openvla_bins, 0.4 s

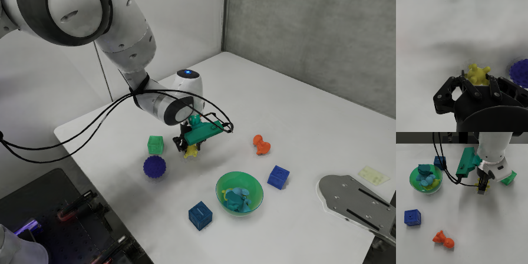R -25 74 915, 1 72 69, -87 35 -35, 55. Camera 722, 0 -73 -68

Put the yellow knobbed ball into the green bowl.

169 119 60 127 145 143 45
